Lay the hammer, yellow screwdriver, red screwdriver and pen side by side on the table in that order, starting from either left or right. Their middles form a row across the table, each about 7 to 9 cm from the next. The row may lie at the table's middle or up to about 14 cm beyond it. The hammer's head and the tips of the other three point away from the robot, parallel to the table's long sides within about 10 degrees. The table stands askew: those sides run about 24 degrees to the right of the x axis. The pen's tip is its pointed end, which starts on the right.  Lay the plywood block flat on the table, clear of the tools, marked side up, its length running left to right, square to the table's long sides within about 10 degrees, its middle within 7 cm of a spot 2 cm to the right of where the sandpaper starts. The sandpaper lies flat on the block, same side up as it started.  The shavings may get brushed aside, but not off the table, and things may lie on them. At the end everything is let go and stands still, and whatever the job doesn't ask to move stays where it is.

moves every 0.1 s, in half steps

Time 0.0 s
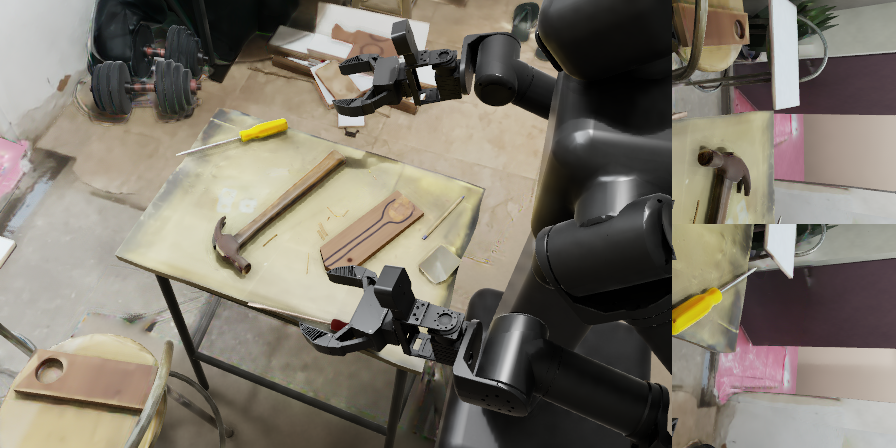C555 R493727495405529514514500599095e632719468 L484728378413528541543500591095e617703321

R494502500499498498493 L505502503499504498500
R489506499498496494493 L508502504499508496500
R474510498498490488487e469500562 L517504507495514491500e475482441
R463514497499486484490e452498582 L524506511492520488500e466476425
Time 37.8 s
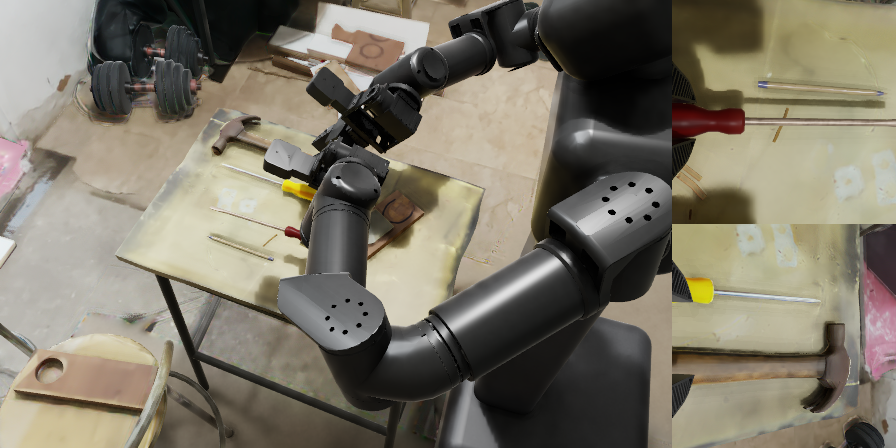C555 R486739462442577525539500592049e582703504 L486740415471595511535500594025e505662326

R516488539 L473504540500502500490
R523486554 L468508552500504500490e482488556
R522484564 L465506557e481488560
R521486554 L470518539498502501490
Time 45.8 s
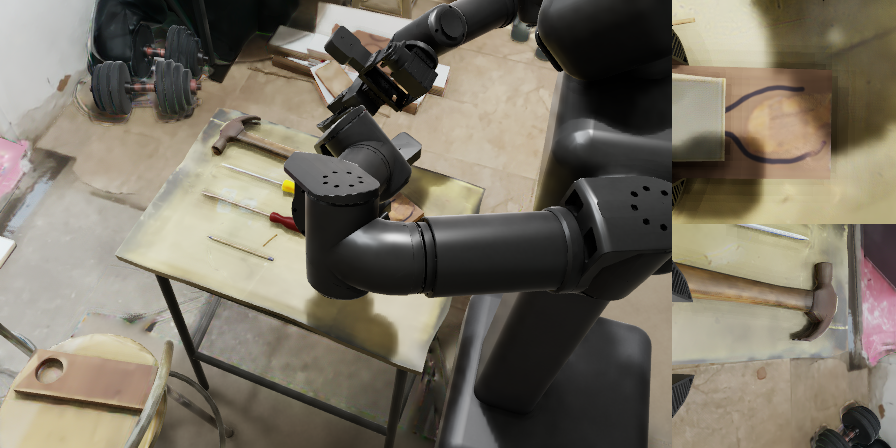C555 R493734480442578524539500592049e593690520 L514756426512599511567500426072e500646351

L503500501499500498460
L503500501499500498460
L503492501500500500460
L502486499
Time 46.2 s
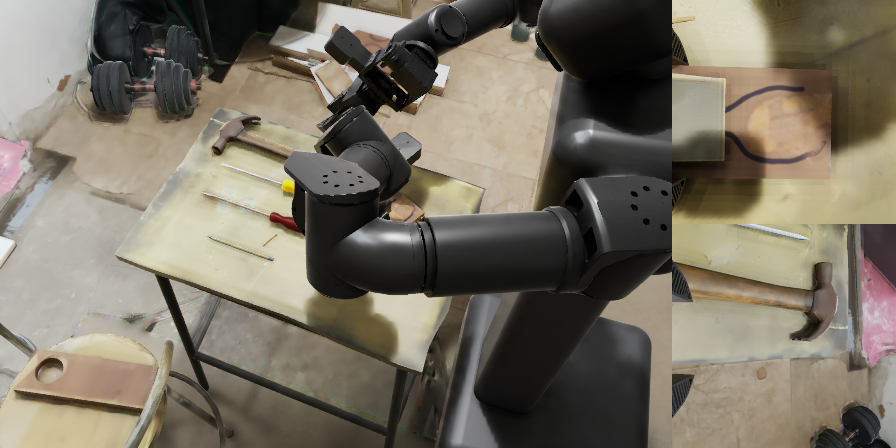C555 R493734480442578524539500592049e593690520 L514755426513599511567500426072e500646351

L501478502
L497472503
L499476503
L498482501
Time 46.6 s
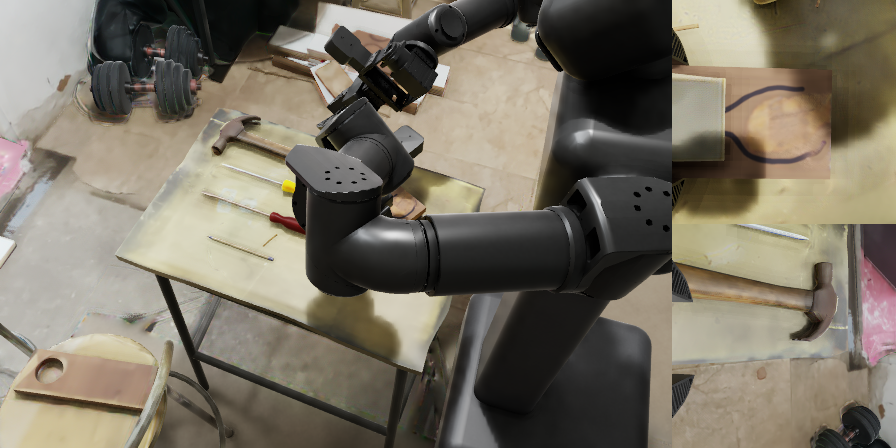C555 R493734480442578524539500592049e593690520 L514751426512599511567500426072e500644351

L498490501
L498494501
L498496501
L498496501
L498496501
L498496501
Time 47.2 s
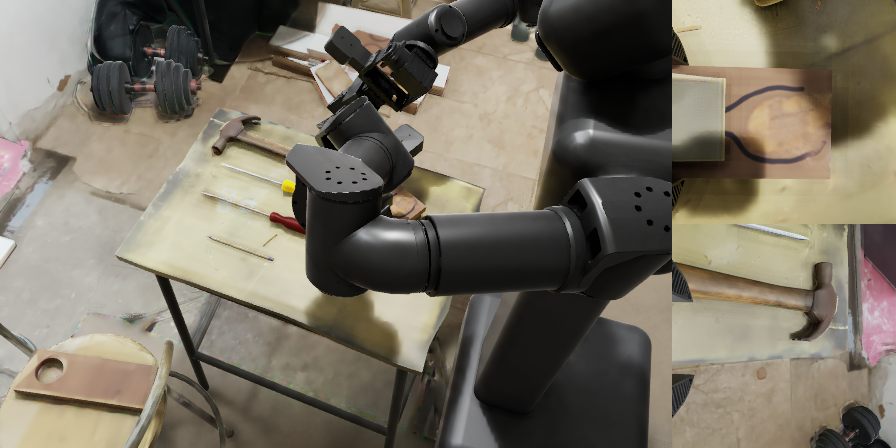C555 R493734480442578524539500592049e593690520 L514751426512599511567500426072e500643350

hold
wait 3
L506500498500498500490
L513500496500494500490
L529500491500486500490
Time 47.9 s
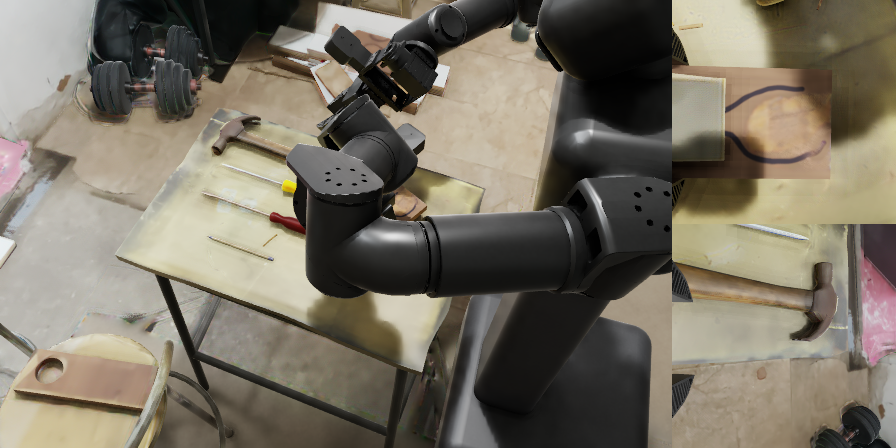C555 R493734480442578524539500592049e593690520 L516750425511599512570500429072e500644350

L540502487501482497490
L555502483501478497490
L561502481500474500490
L569502480499474498490
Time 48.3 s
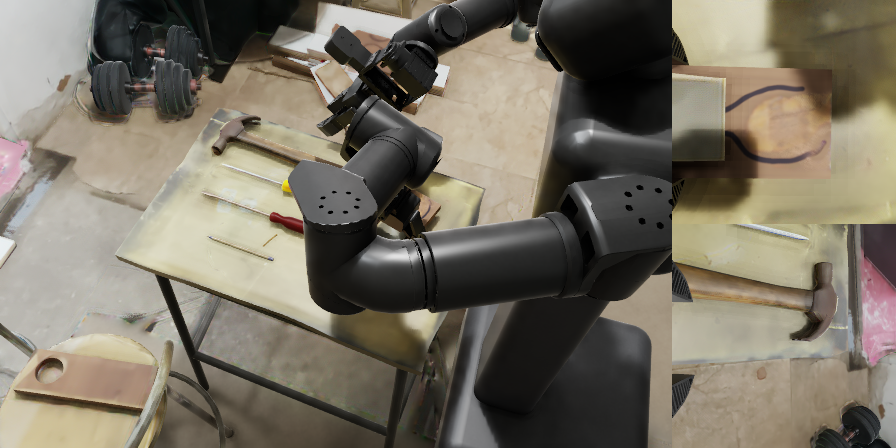C555 R493734480442578524539500592049e593690520 L526750421509599513582501442072e500650348

L566500482501474497490
L543500489501484497490
L536502493501488497490
L533504492500484500490
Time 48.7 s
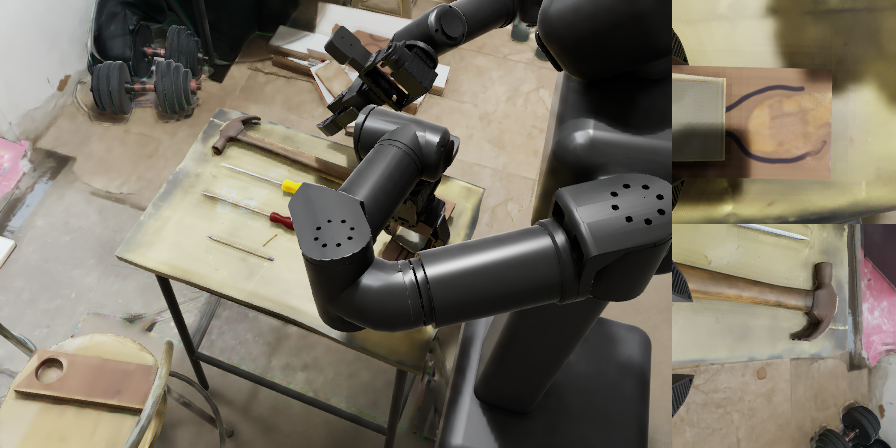C555 R493734480442578524539500592049e593690520 L534750418507599515589501454072e500659347

L536508489499486498490
L525510494500490500490e500496506
L520512496500492500490e498488507
L510514493498494501490
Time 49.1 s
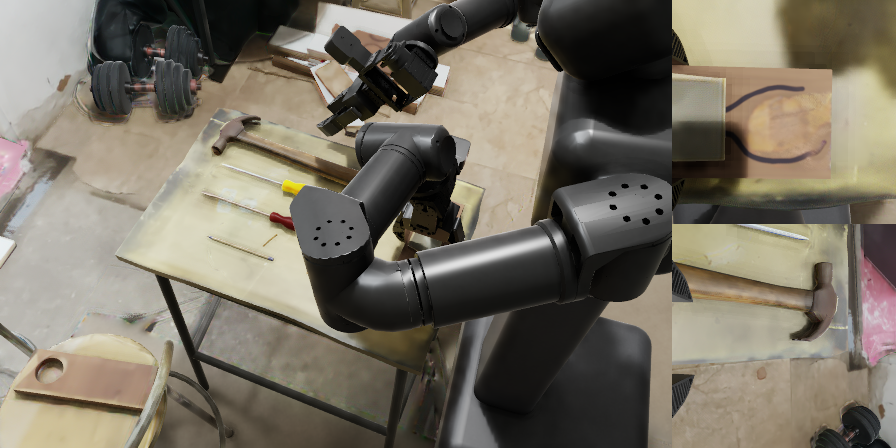C555 R493734480442578524539500592049e593690520 L539752417507599516592500460072e501661348

L507510496
L506512498
L504516499
L504518499500498500490
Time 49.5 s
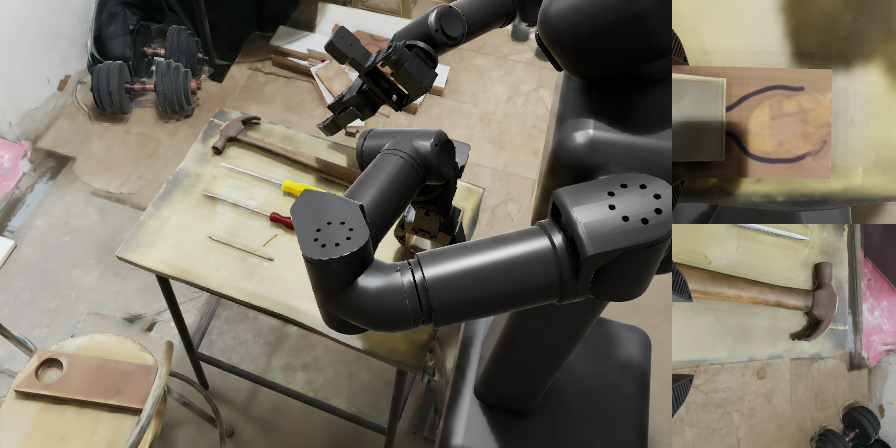C555 R493734480442578524539500592049e593690520 L540754417506599516592500461072e501662348

L504514499e499496504
L502512499e499492504
L497506499500500500521
L498504501500500500521
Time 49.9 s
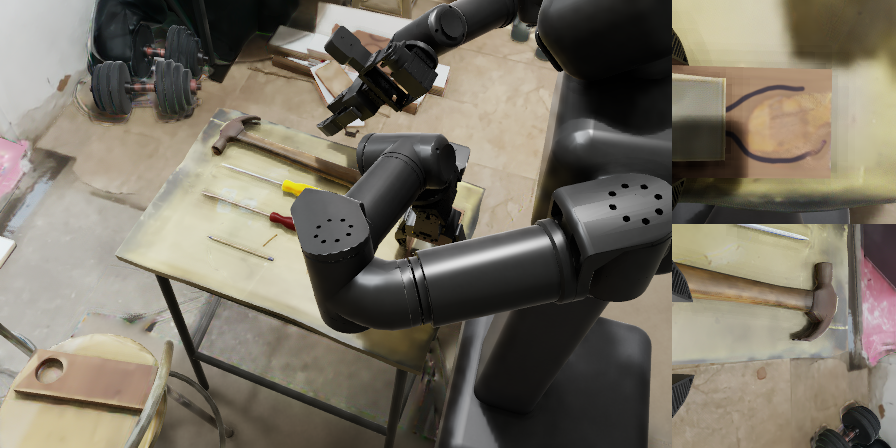C555 R493734480442578524539500592049e593690520 L540755417507598516593500462077e501661348

L498502501501500502519
L500502500501500502510
hold
L503502497
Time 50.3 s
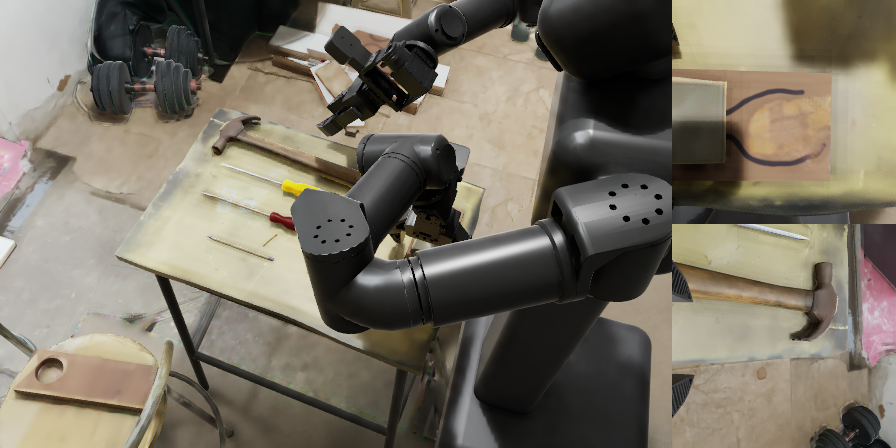C555 R493734480442578524539500592049e593690520 L540755417506598516593501462093e501661348

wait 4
L500492500
L499484498
L496462499
L492446496
